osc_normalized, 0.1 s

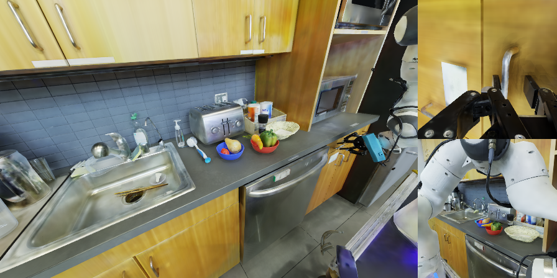R 351 -459 60, 83 -4 -55, 55 -3 83, 33. Camera 76 559 538, 82 -38 -43, -46 -88 -11

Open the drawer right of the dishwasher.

[0.001, -0.001, 0.004, -0.004, -0.007, 0.002, 0.25]
